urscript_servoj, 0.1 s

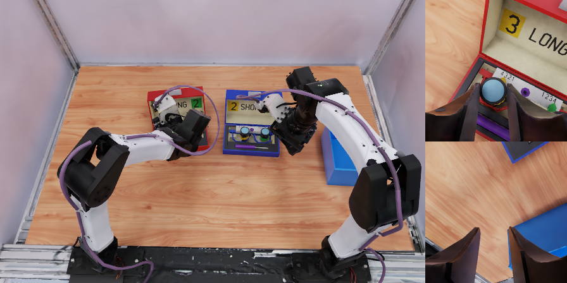R joints 17 93 83 -68 -9 -37, 295 -211 155, 15 20 -97, 82 -57 1, 35. L joints -38 106 60 -7 -62 -51, 400 170 83, 76 52 -39, 58 -82 4, 29. Camera -184 -10 942, 53 3 -85, 3 -100 -2
servoj([0.2972, 1.6296, 1.4464, -1.1873, -0.1656, -0.6485]) # right
rq_move(158) # right
servoj([-0.6663, 1.8569, 1.0505, -0.1155, -1.0747, -0.8968]) # left
rq_move(173) # left

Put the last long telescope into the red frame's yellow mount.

servoj([-0.6117, 1.7424, 0.8338, 0.3154, -0.8089, -0.4769]) # left
rq_move(203) # left
